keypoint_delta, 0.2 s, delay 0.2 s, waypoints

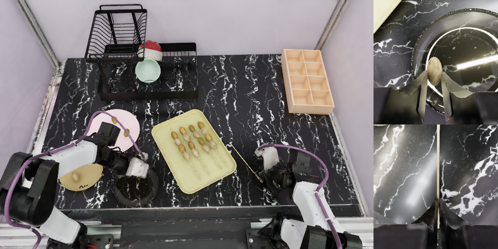R 258 938 344, -35 81 47, 82 2 57, 2. L -182 928 381, 65 76 -3, -25 17 -95, 19. Camera 956, -1 85 53, 100 1 0

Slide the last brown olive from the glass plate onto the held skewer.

R501500504497491511489490507 L500500500501498504499500496
